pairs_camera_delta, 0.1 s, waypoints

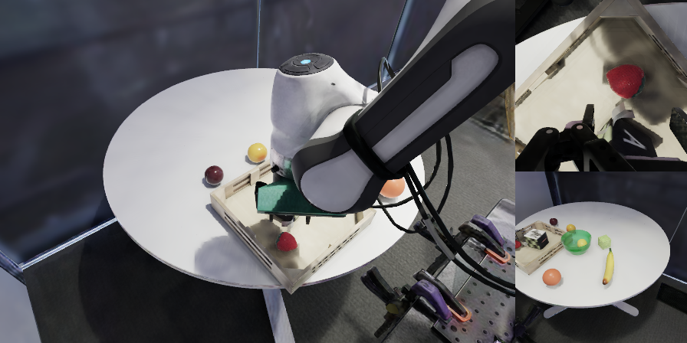R 67 100 615, 2 70 72, -100 -5 7, 72. Camera 612, 1 -70 -71

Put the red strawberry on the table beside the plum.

position x=+5 y=+10 z=-5 rotation rx=-0.2 ry=+0.8 rz=+3.2 grip=-1
